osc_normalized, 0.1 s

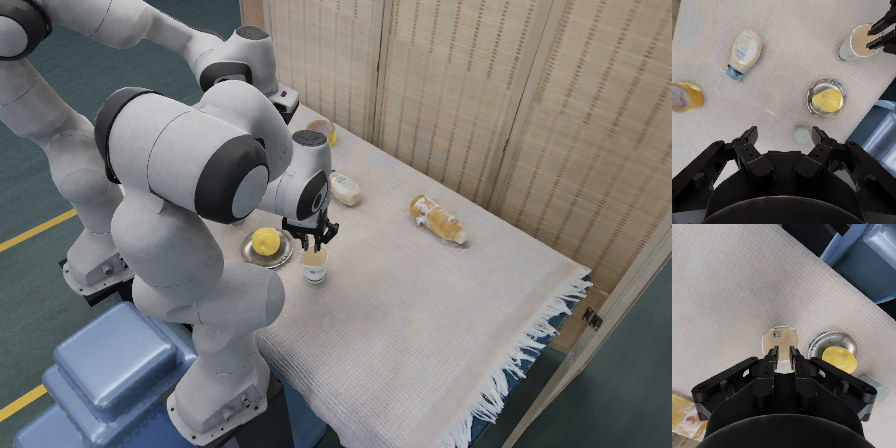R 319 -146 121, -1 3 -100, -57 82 3, 19. L 396 99 218, 0 0 -100, -86 -51 0, 85. Camera -188 -752 1057, 47 48 -74, 72 -70 0

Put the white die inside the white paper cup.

[0.000, 0.000, 0.000, 0.000, 0.005, -0.002, 0.55, 0.000, 0.000, 0.000, 0.000, 0.000, 0.000, -1.00]
